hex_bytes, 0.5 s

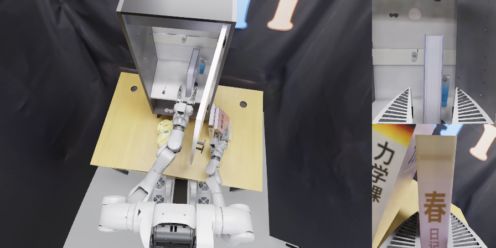R 281 1314 486, 32 21 93, 81 -56 -15, 48. L 25 945 588, 21 1 98, 98 -1 -21, 74. Camera 1420, 1 93 37, 100 -1 0

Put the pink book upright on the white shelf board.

8047F7800811805802F658398015798008008005FB
